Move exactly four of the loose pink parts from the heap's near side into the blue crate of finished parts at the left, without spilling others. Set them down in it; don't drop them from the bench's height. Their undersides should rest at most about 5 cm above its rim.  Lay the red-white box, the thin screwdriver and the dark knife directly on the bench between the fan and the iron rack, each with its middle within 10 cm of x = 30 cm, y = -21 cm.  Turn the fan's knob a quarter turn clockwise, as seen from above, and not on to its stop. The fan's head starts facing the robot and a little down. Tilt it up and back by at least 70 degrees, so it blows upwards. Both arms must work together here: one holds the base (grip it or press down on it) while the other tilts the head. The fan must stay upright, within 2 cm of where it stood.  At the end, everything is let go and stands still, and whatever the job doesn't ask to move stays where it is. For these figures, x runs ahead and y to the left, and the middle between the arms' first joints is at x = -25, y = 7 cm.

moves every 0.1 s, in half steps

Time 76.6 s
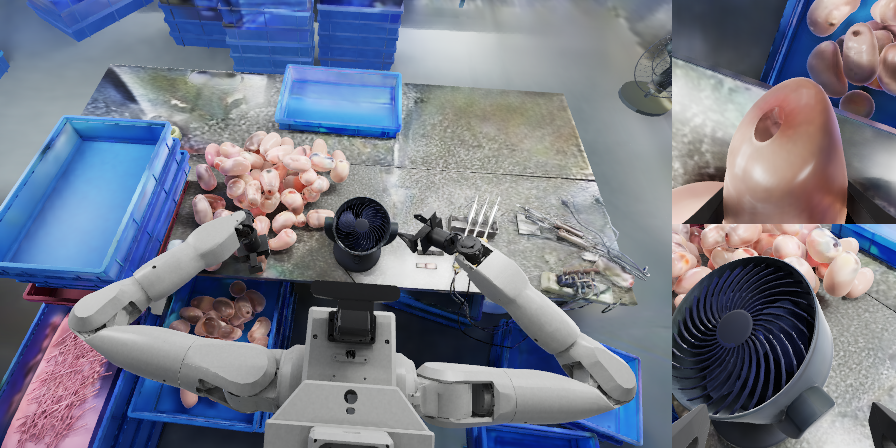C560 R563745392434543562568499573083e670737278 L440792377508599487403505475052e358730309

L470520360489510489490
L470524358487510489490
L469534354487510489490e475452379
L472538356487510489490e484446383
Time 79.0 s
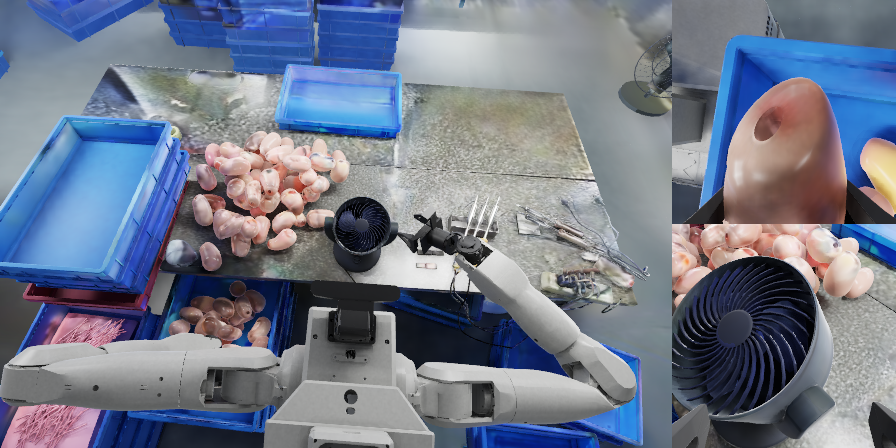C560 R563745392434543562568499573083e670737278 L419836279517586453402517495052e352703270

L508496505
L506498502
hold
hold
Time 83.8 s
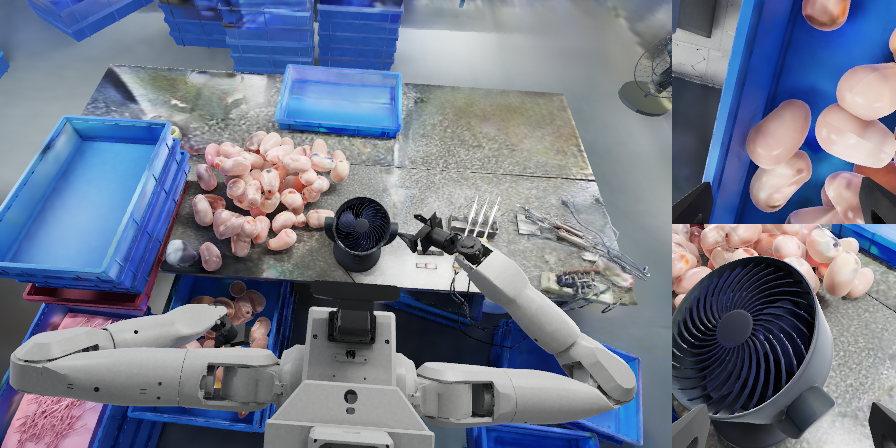C560 R563745392434543562568499573083e670737278 L424829317519596478403515483077e352705277

L503396592517486511500
L504404582515486511500
L508404608519486511500
L508404618521486511500
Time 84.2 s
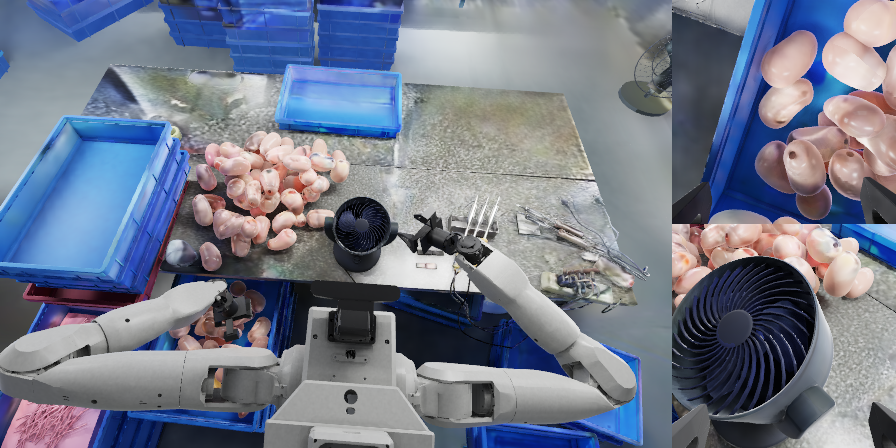C560 R563745392434543562568499573083e670737278 L425810336512599490404509474077e353699277

L510412618519486509505
L511418620519486509505
L513426625517486509500e496560550
L515434621515488507500
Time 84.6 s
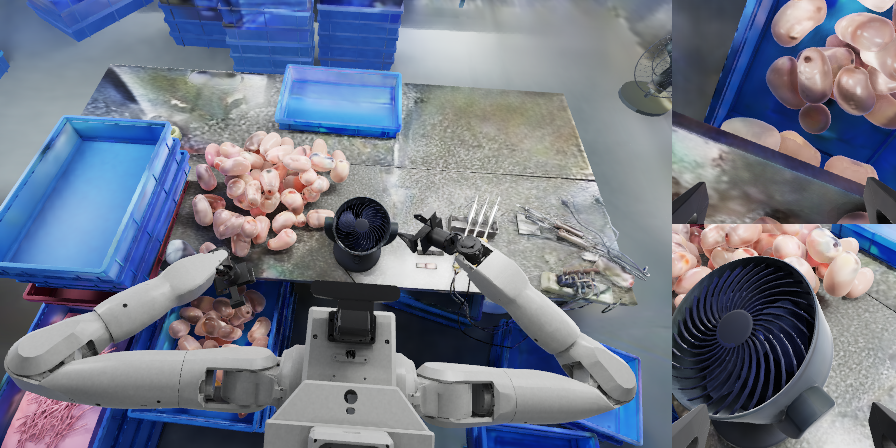C560 R563745392434543562568499573083e670737278 L426792361504600504406506466081e352706283

L511468573508492503500
L512484555504492502500
L508478552504494504500
L511460593510492505500
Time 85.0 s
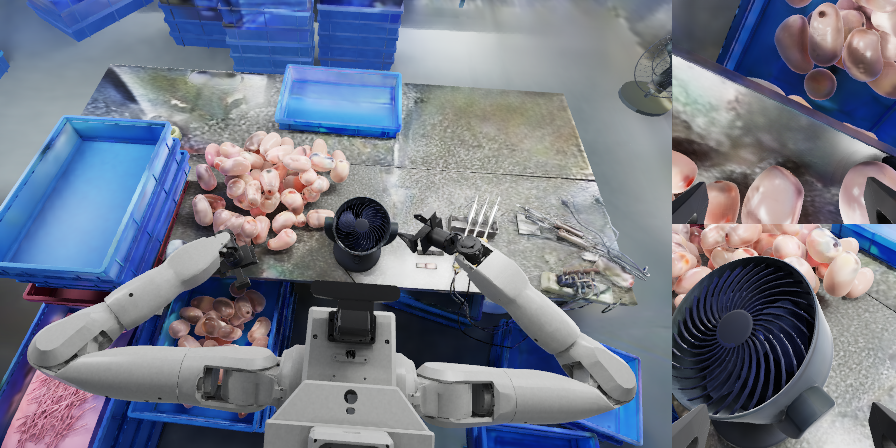C560 R563745392434543562568499573083e670737278 L427787373500600507408503461081e353719292

L513452619513488507500
L517446647515486509500e548658617
L520444665515484509500e566654636
L519440679515484509500e579638651
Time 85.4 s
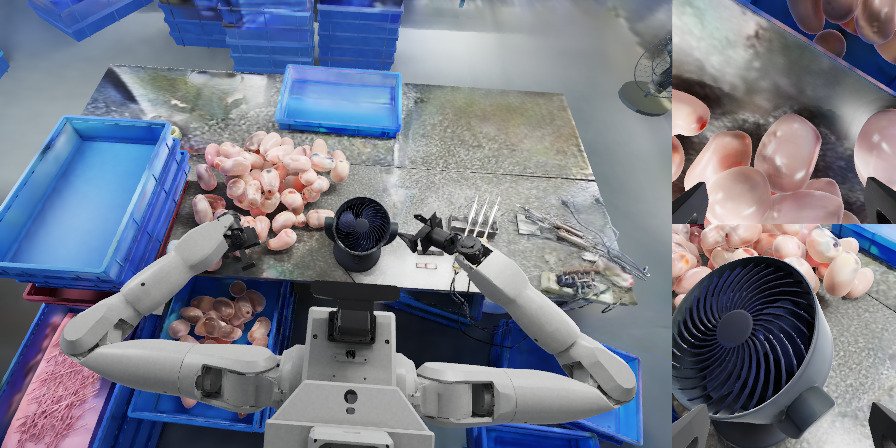C560 R563745392434543562568499573083e670737278 L428781389496599512410501457081e357735303

L518442669515484509500e578608643
L519446655513486509500e574578633
L520458617510490505500e557550602
L518466579508494503500e539528571
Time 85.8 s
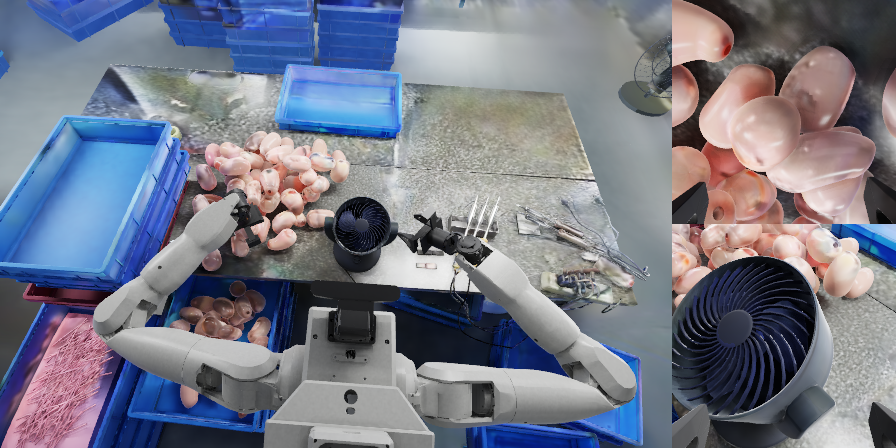C560 R563745392434543562568499573083e670737278 L429776407491598517413500451081e364746317

L513476541506496500500e521512539
L505488512
L496500498
hold
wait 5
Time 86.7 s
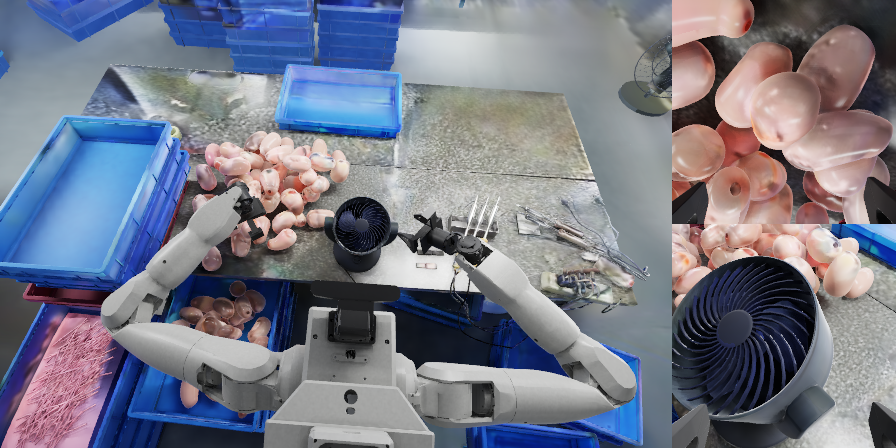C560 R563745392434543562568499573083e670737278 L430774411491598519413501450081e367748322

hold
L496528504500498500500
L495556508500494500500
L493592513498490500500
L491616513496490500500e502512494
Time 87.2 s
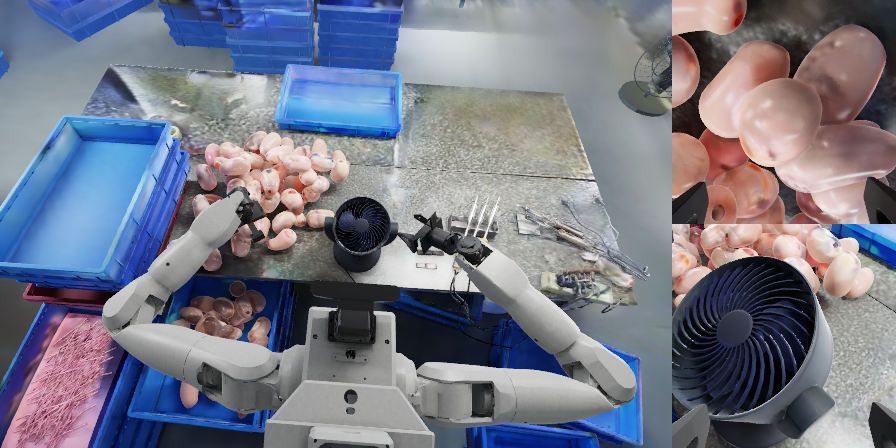C560 R563745392434543562568499573083e670737278 L428786413489598519416501446081e367750320

L495604512e500506496
L491576511
L489534521
L495536514
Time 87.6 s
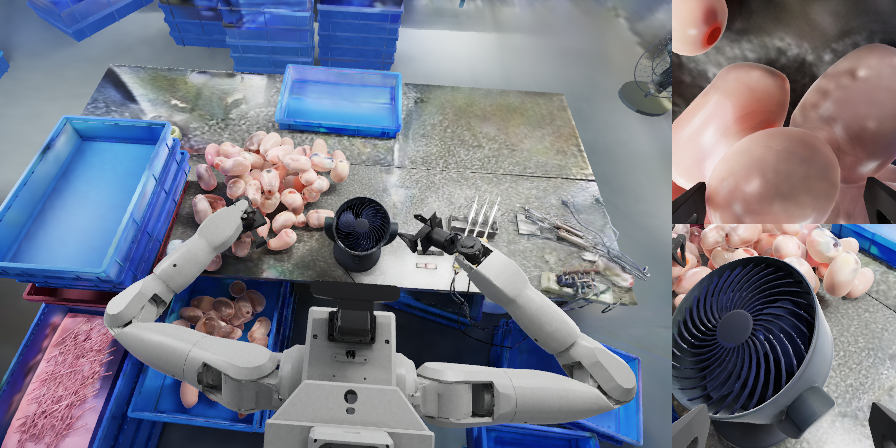C560 R563745392434543562568499573083e670737278 L426800415488598518417500444081e367752320

L500526504500502500460
L506514500500502498460
L500504498498500502460
L498504498498500502460
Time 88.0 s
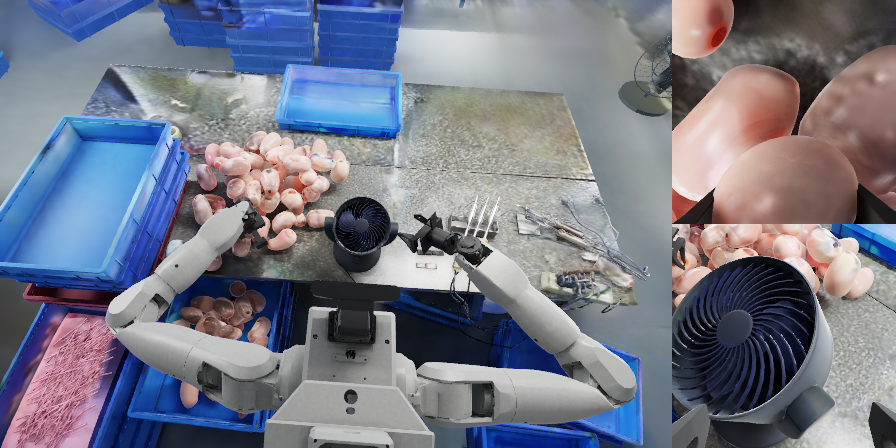C560 R563745392434543562568499573083e670737278 L427802416489598519417502444059e368753320

L500504498498502500460
L498502496498500500460
L498502498
hold
hold
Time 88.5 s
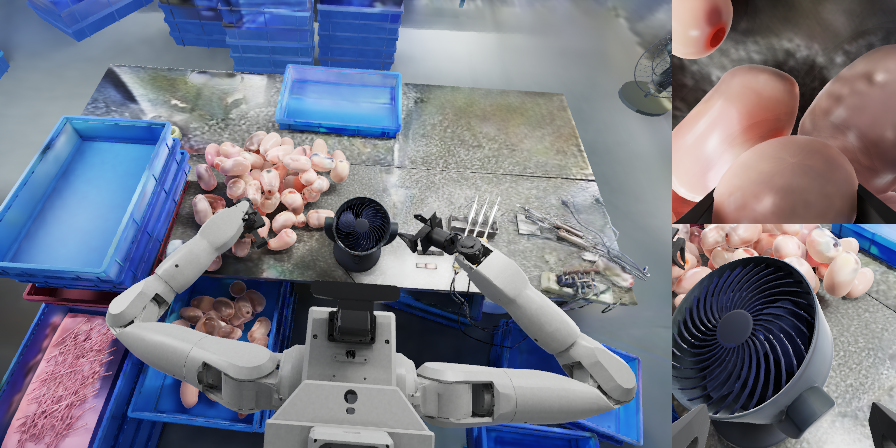C560 R563745392434543562568499573083e670737278 L427802416489598519417501445059e368753320

hold
L502478494
L505452488
L505424464500504500490
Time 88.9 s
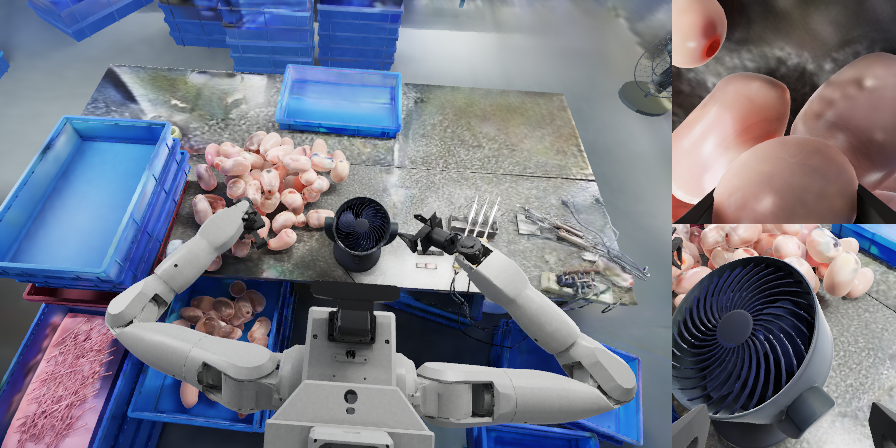C560 R563745392434543562568499573083e670737278 L428800412489598515417499445059e367751319

L508406449504506498490
L503418428508512495490
L497440408508516493490e444408420
L493482376503520492490e440390392
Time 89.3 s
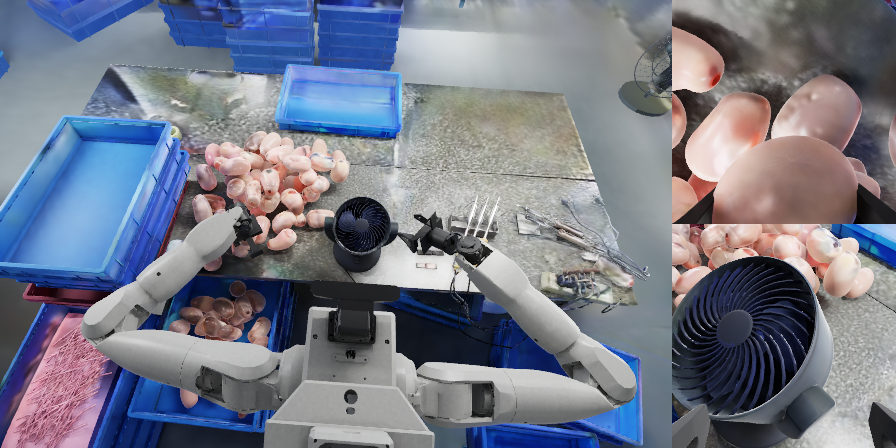C560 R563745392434543562568499573083e670737278 L429788399493598518413503451059e360740310

L492502356501522492490e445374374
L492512356501522492490e455372373
L493508378503520492490e466384390
L494504382505520492490e474380392
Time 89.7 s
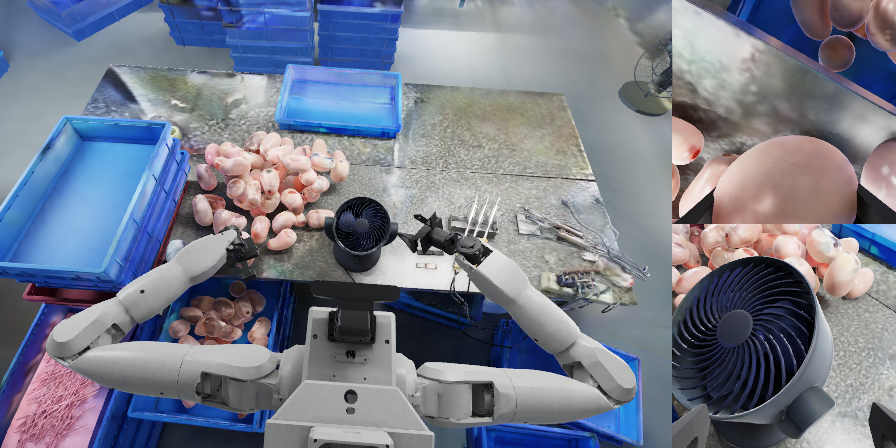C560 R563745392434543562568499573083e670737278 L428791381499598517409506460059e354725295

L493508398504516494490e483392409
L494524388500518494490e492390412
L497524406498514494490e497412432
L494530394500516494490e505402429
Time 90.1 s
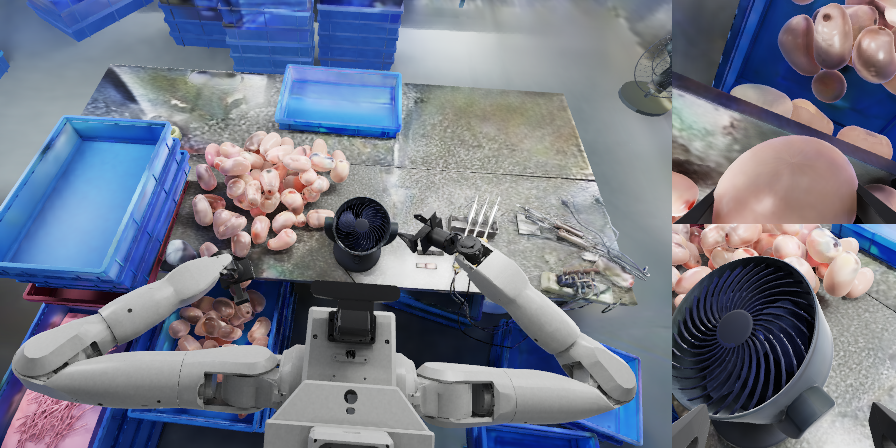C560 R563745392434543562568499573083e670737278 L427796363504598517406510468059e352708281

L494538388502520494490
L493550372500520494490e517396435
L494560366497520492490e519408451
L497566370497518492490
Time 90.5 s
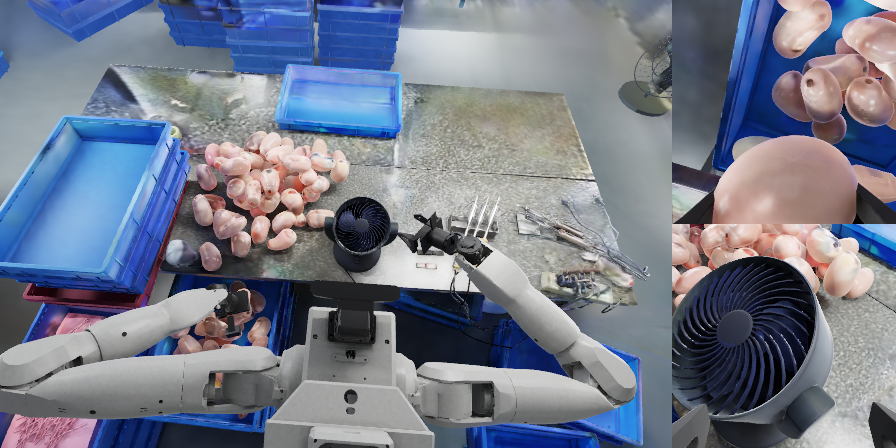C560 R563745392434543562568499573083e670737278 L425807339511598516403514482059e354693270

L496570384498516494490
L503572396497516492490
L507580403499516492490
L507586403497514492490
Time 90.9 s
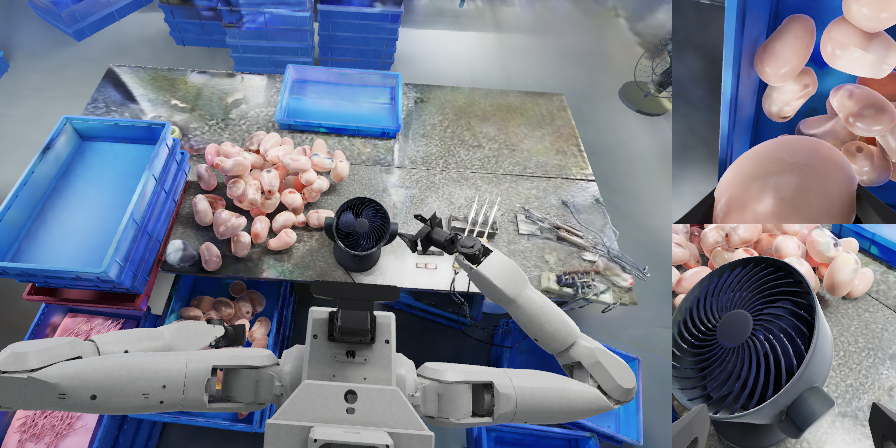C560 R563745392434543562568499573083e670737278 L423823317514598513401515493058e355689270

L511592405497514490490e489540539
L511594407497512490490e487554541
L511604407499514490490e485574537
L512618391495514490490e484594529
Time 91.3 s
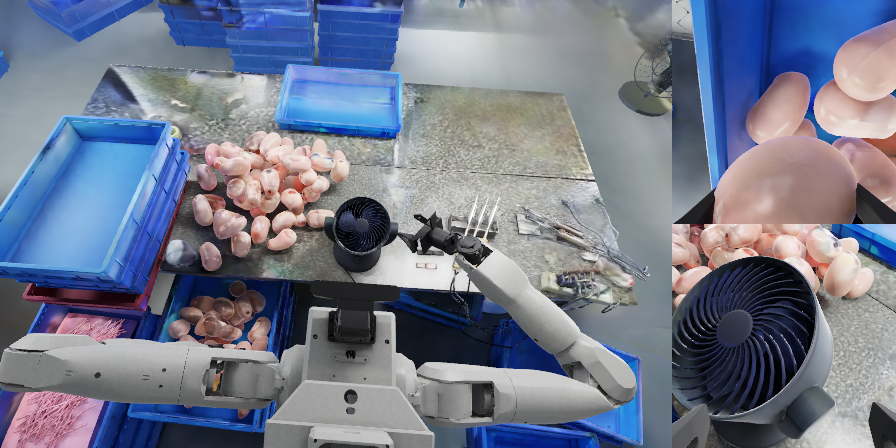C560 R563745392434543562568499573083e670737278 L422841301518598512402518501058e353699275

L519628402493512490490
L525624430497510490490
L534624466501506490490
L535628483501504492490e507638508
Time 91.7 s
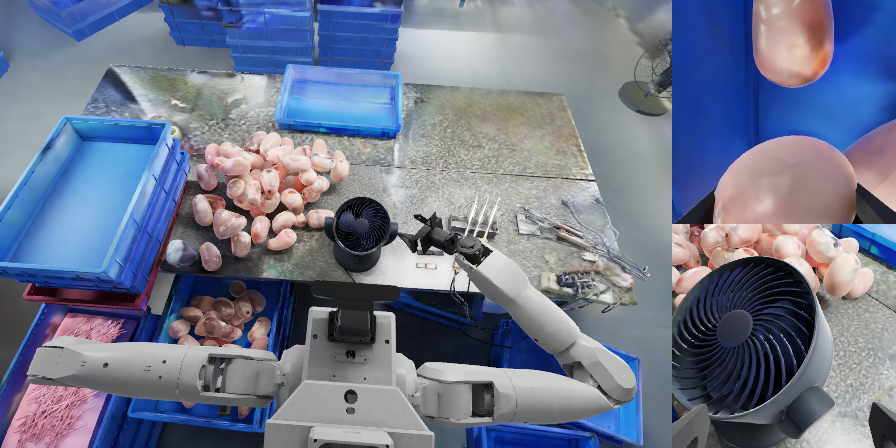C560 R563745392434543562568499573083e670737278 L422864288520598507402519506058e352720278

L536610493499502492490e510620505
L534592504501502492490e512602503
L529560506502502494490
L522532500502500494490
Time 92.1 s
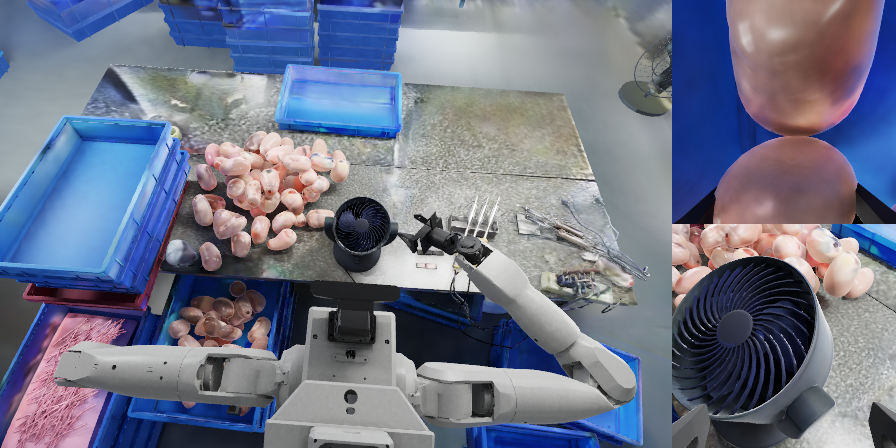C560 R563745392434543562568499573083e670737278 L427880290522597509403521508058e353737279

L514524493
L507524491
L505520490
L507516485
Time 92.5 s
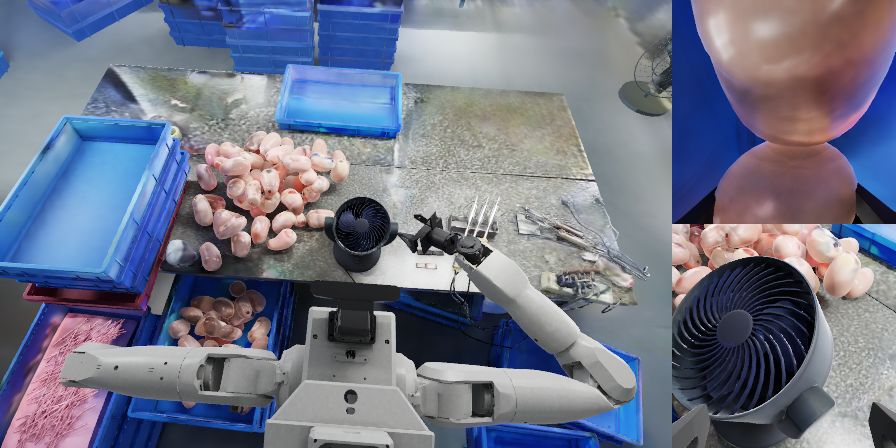C560 R563745392434543562568499573083e670737278 L427883291523597511403522507058e354740279

L505510484
L505506484
L505504484
L503502484
L503502486
L503502486
L503502486
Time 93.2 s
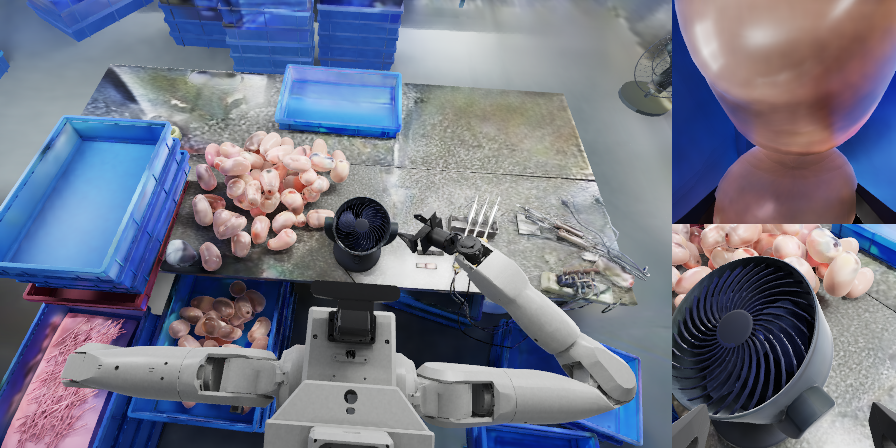C560 R563745392434543562568499573083e670737278 L427884291523597511403522507058e354741279

L503500488
L503500486496502498521
L503500488496502498521
L503502488496500500519
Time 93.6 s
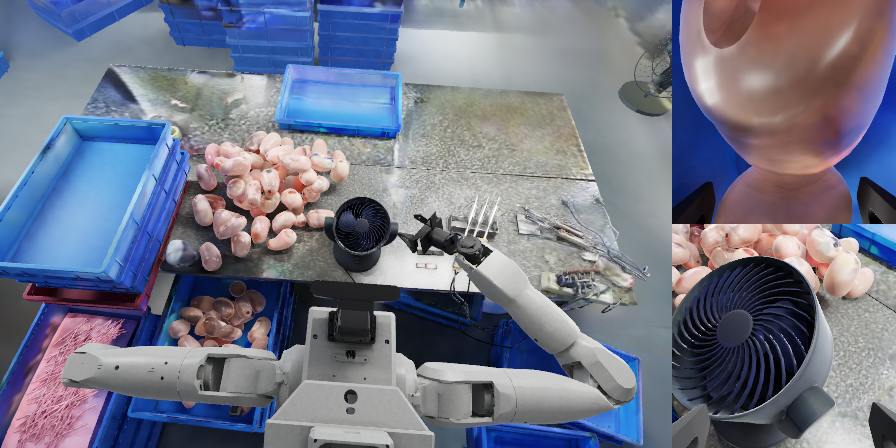C560 R563745392434543562568499573083e670737278 L427885287523597507403522508075e354741279

L504498504
L507498518
L503498516
L503498510
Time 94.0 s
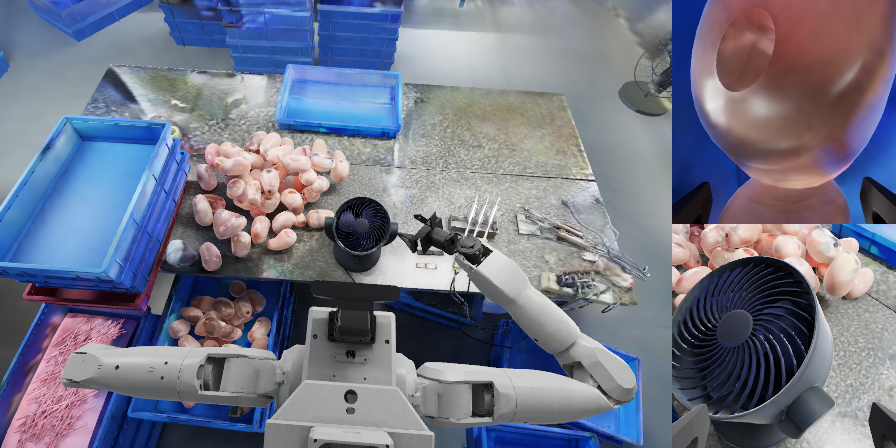C560 R563745392434543562568499573083e670737278 L427885287523597507403522507077e354740279

L496474502
L488448499
L478414506500502500500
L480434507
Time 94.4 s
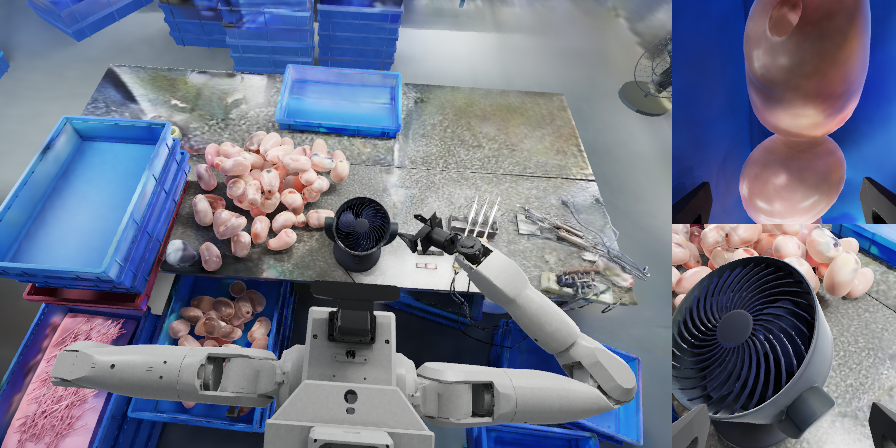C560 R563745392434543562568499573083e670737278 L426874287523597507403523507077e353732278

L477426512502504504500
L486450507
L489424521500506504500
L483444521500506506500
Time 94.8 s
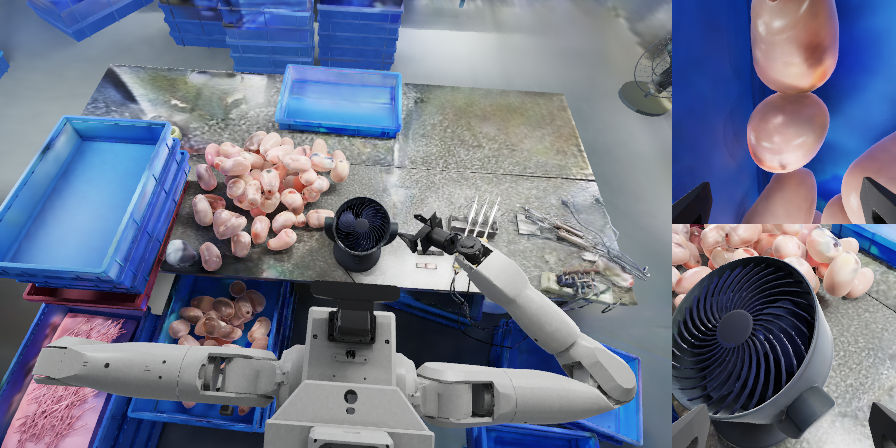C560 R563745392434543562568499573083e670737278 L424862290522597507403521510077e351720278

L485422537502506506500
L486444523500504506500
L487424543501510510500
L487408569503514514500
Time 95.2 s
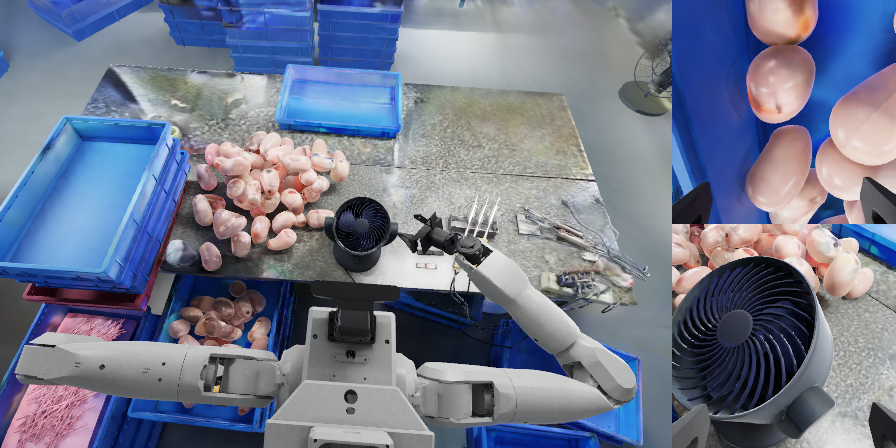C560 R563745392434543562568499573083e670737278 L422849297517598506403516516077e352707278

L491388595507518516500
L485390597507518518500e517408507
L487394593505518516500e517416509
L488398583503518516500
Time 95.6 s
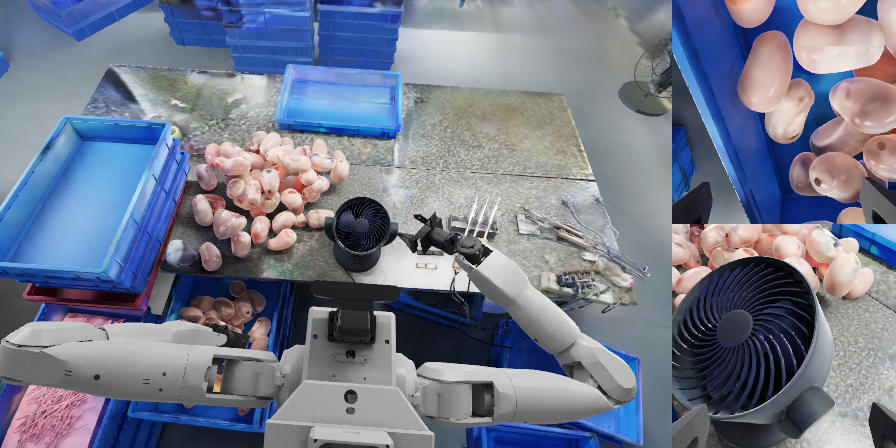C560 R563745392434543562568499573083e670737278 L420828318508599510404505529077e354691279

L485404577501516518505
L489402603507518518505
L492408609509518515500
L491412605509516513500e509474509
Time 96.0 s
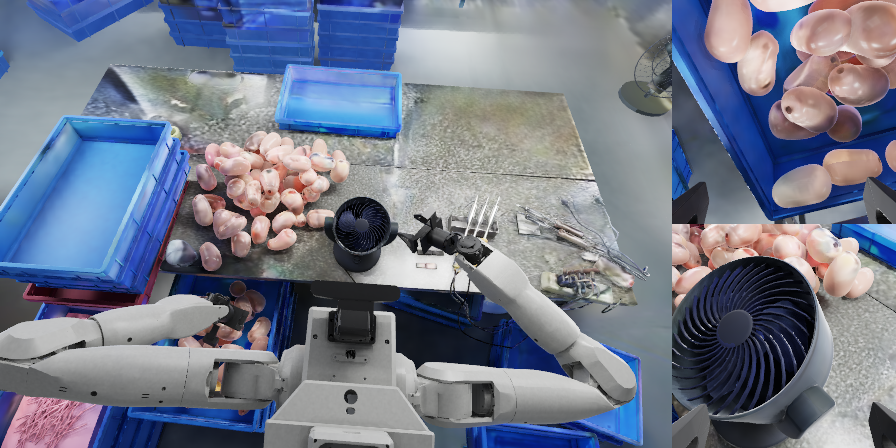C560 R563745392434543562568499573083e670737278 L419808338499599514409493540081e356684278

L492418609509516513500e508480524
L486424609507516514500
L486436607505514512500
L494440613505514510500e502506550
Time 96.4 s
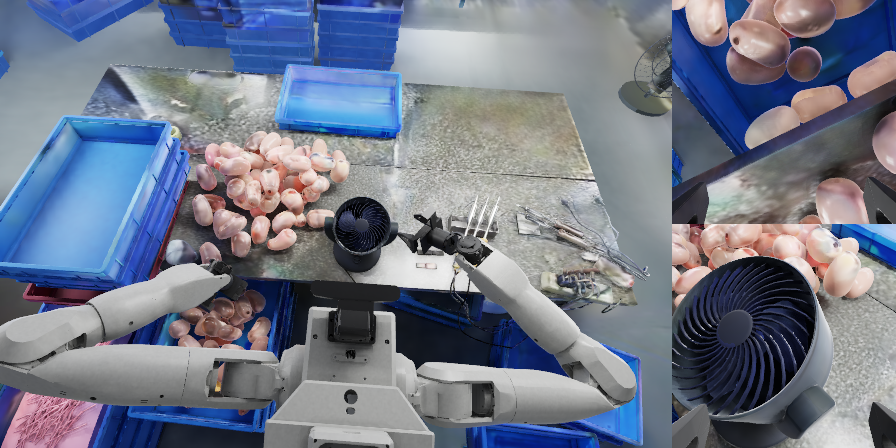C560 R563745392434543562568499573083e670737278 L417792361492597521415482549081e357683283

L499444620509514509500e505504564
L491446625505516514500e512496577
L488446641505518514500e519486593
L488442663507518516500e534466608
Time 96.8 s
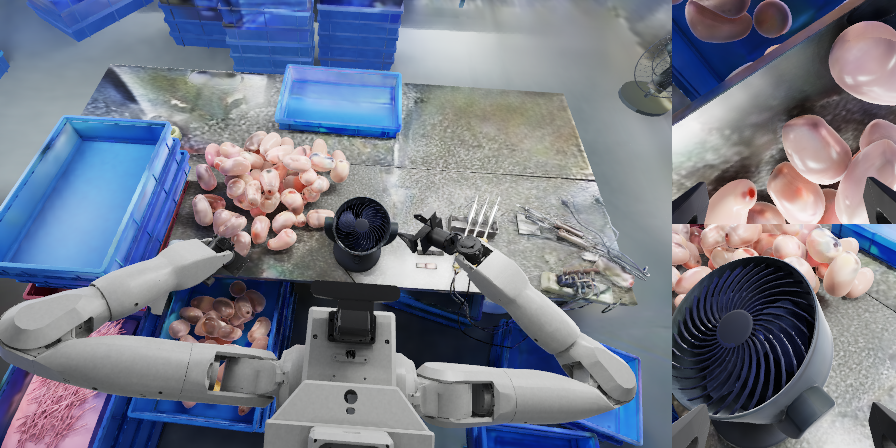C560 R563745392434543562568499573083e670737278 L417784379489596526419476554081e358682292

L488444671507518516500e549444621
L489444683509520515500e568422633
L493448677509520515500e580410631
L496454667509518513500e587404628
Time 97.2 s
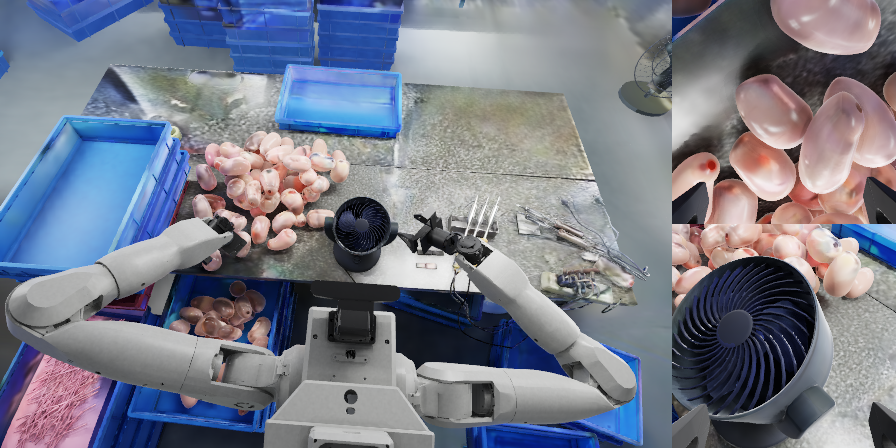C560 R563745392434543562568499573083e670737278 L414778395486594530423471557081e363676303

L503468632505516510500e574422607
L507480594503512508500e558444580
L506492556500508506500e538468553
L499506516
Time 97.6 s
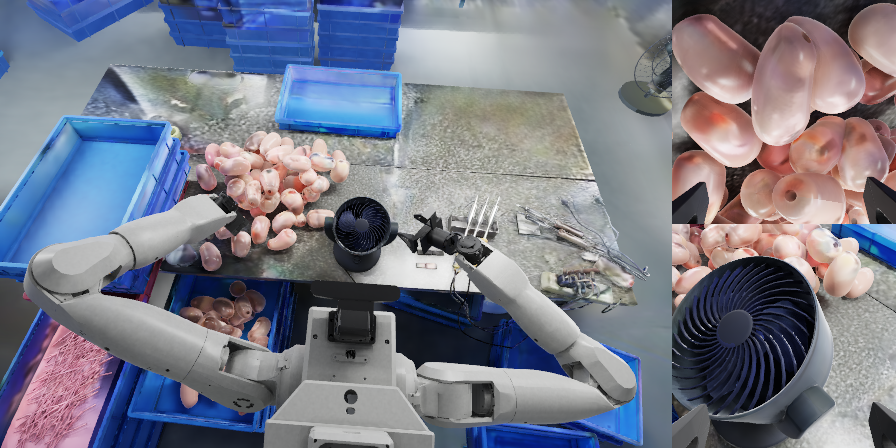C560 R563745392434543562568499573083e670737278 L415773411484593534429465561081e371667314

L495512492
L498506494
hold
hold
L500504498
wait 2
L500528506509502507500
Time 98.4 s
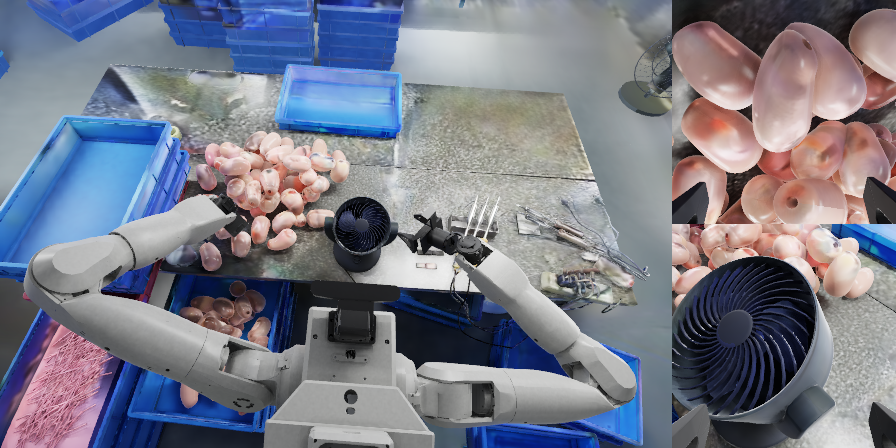C560 R563745392434543562568499573083e670737278 L414774411483592535429464560081e372668315

L501556512515504517500
L501598518517506519492e542502583
L498622524515506519492e554512604
L486608533511504517494e551518597
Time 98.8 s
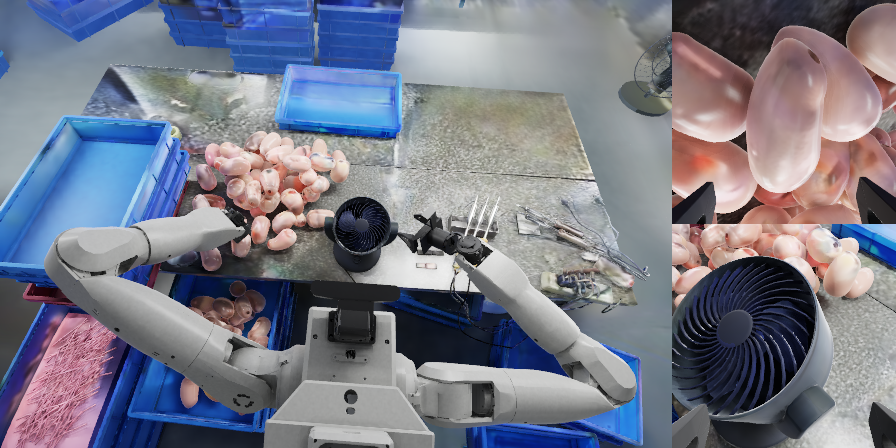C560 R563745392434543562568499573083e670737278 L414788413475586544435451558073e376670325

L485596541509504509500e536534582
L480584535504502506500e527536564
L480570530e520532551
L489540515500500502460
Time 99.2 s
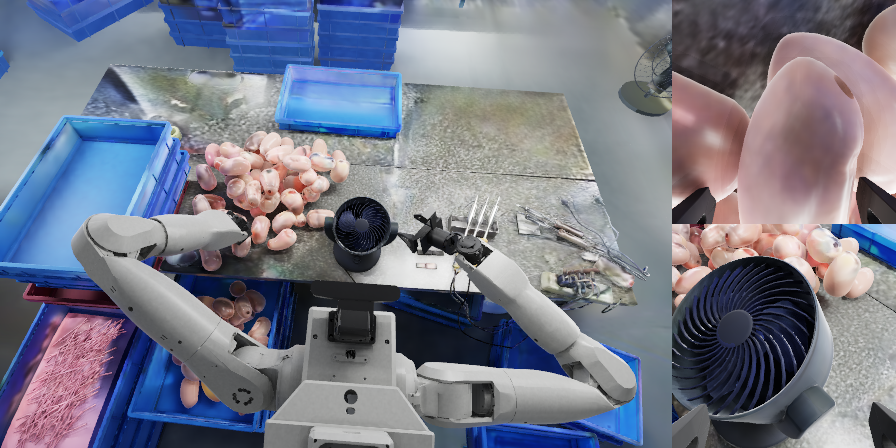C560 R563745392434543562568499573083e670737278 L411801419473584547437448557066e380675336

L498514504500500500460
L496506500500500500460
L498506498500500500460
L498506498500500500460
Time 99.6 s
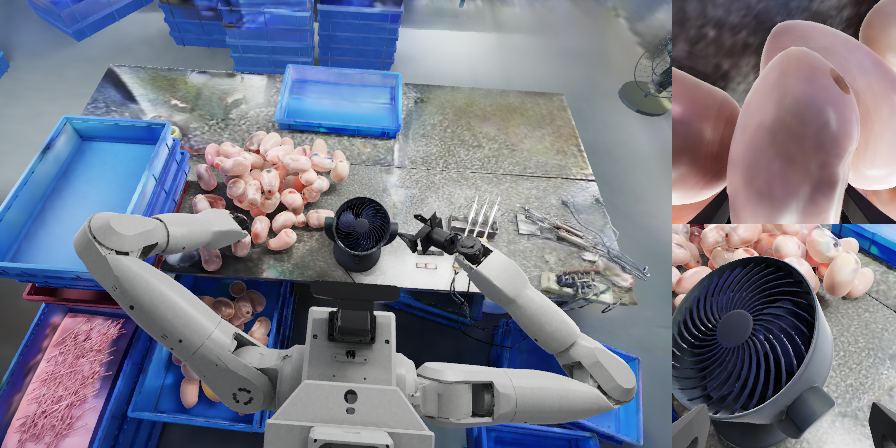C560 R563745392434543562568499573083e670737278 L412801420473584547437447557050e381675337

L498504498500500500460
L498504498
L498504498
hold
hold
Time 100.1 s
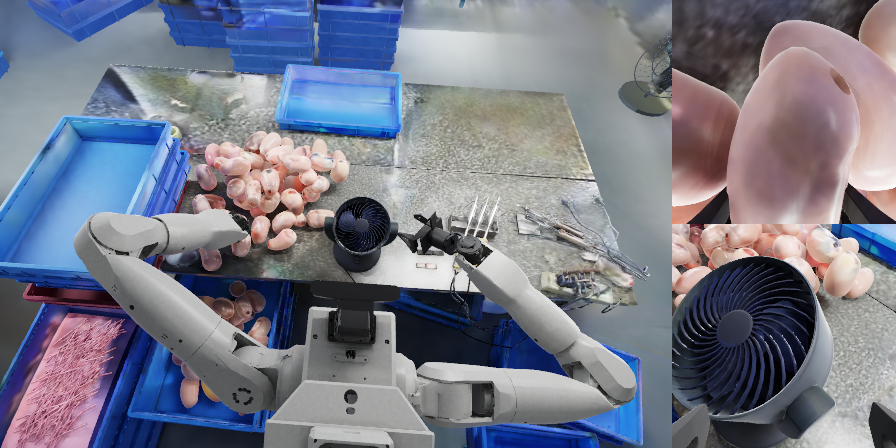C560 R563745392434543562568499573083e670737278 L411801421473584548437447557050e380675336

L505478492
L511452483
L515424459496496500490
L524402446496494498490
